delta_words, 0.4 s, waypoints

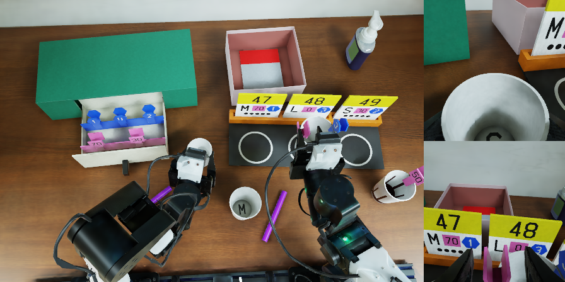R 217 703 284, -4 17 99, 100 -8 5, 37. L -22 830 282, 22 28 93, 97 -7 -21, 61. Camera 897, 1 93 36, 100 -1 0

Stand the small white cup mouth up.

R right 0 tipaway 0 open 1 L left 7 down 13 near 8 tipnear 1 ccw 1 tipleft 3 close 5
